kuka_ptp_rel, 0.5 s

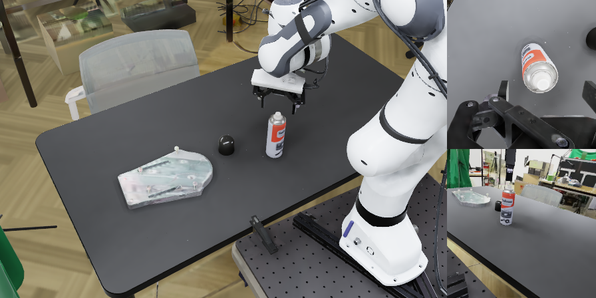R joints -2 -10 8 -154 2 144 50, 403 37 185, -1 -1 -100, 72 69 -2, 87. Camera -455 654 1063, 63 -32 -70, -46 -89 0

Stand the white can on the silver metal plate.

PTP_REL {A1 -0.29, A2 4.77, A3 0.24, A4 -0.51, A5 -0.93, A6 5.22, A7 0.77}
GRIP(87.0)
